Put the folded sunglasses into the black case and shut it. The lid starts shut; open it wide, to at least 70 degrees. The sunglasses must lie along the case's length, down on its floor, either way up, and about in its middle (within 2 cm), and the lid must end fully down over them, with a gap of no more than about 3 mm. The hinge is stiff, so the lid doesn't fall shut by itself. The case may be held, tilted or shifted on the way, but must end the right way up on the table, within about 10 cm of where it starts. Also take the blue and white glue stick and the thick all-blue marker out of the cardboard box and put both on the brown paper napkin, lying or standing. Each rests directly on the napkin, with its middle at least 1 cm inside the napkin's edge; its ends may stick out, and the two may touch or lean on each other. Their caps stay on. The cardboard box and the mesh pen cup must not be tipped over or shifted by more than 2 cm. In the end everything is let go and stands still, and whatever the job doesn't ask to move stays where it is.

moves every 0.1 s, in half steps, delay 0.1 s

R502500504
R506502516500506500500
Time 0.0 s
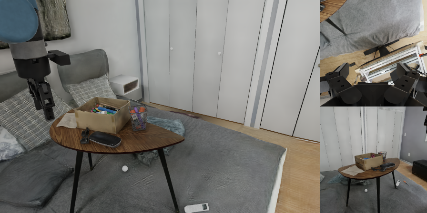C524 R423567384499600502567502426085

R513504534500514500500
R521508557500524500500
R529512580500534500500
R534520603500542500500
R540530627500552500500
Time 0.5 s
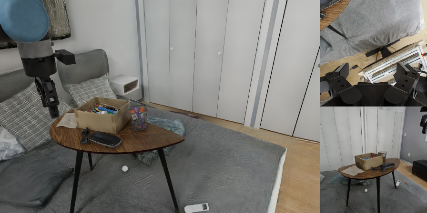C524 R426568390499600502560502420085

R541542645499558502500
R543556663499564502500
R542570675499570502500
R538588684500574500500
R534604689500576500500
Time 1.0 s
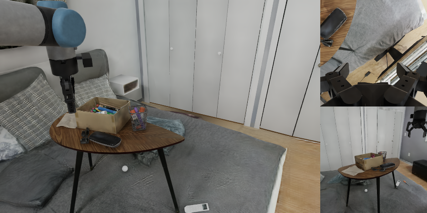C524 R432574412500600502533502406085

R526618691500576500500
R518632688500576500500
R511642680500574500500
R504648670499572502500
R497650655499568502500
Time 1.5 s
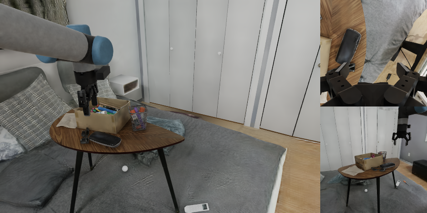C524 R437591440501600502494502400085

R493648637499564502500
R488640620500556500500
R488626600500548500500
R487604577500538500500
R490578555500528500500
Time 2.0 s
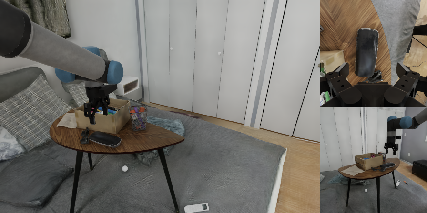C524 R436612461501600502463502407085

R491552533500518500500
R494532518500510500500
R496520509
R498512503
R497508500
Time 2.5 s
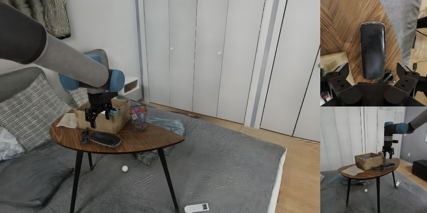C524 R435619466501600503454503411085

R497506500
R497504500
R498504499
hold
hold
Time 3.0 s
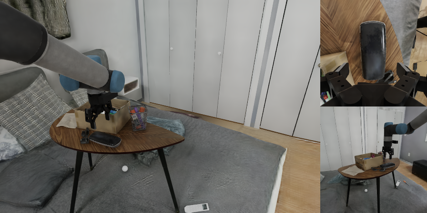C524 R435620466501600502454503411085

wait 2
R504510498
R507518493497498500500
R511528491497498500494
R515536489497498500494
R519540487497498500492
R521542488
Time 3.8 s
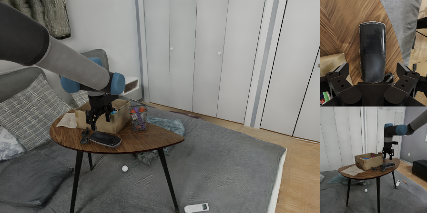C524 R436623466501600502455502411083

R524542487499498502500
R525540489498498503500
R525540489
R524540490496498502500
R520538492
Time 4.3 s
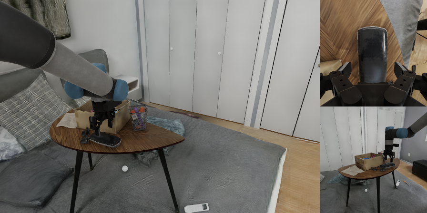C524 R439628464500600501456501410077

R516536494
R511532495
R508528496
R505524496
R505520496
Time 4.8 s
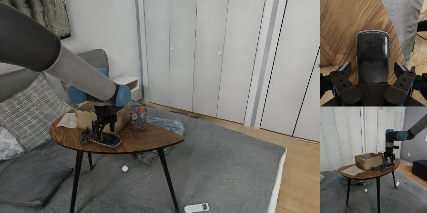C524 R440633464500600500456500410077

R505518496
R504514498
R504512498
R504512498
R502508497
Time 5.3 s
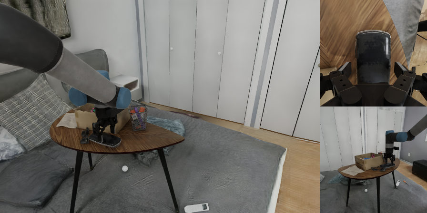C524 R441635464500600500456500410077

R503506495
R503504495
R503504495
R504500498500500500460
R504498498500500500460
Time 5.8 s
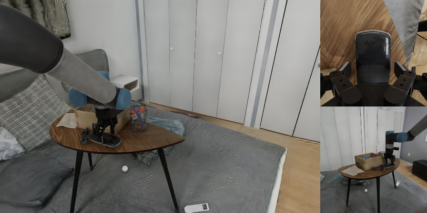C524 R441636464500600500456500410077

R503496500500500500460
R503496500
R503492500495500504460
R502484497488502506460
R506472495476506513460
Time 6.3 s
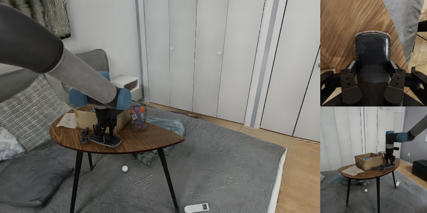C524 R441636463500600499456499410055

R509464494468510517460
R514464490460516521490
R518466488455520525490
R521470488454522526490
R521474488453522528490
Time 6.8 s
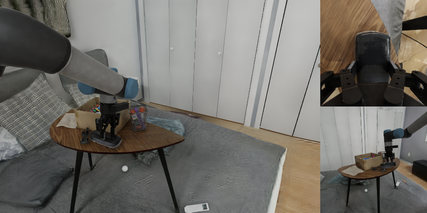C524 R442632462490598482452480414055

R517478493456518527490
R515482496460514525490
R511486498472510519490
R507490500481506513490
R504494501490504507523
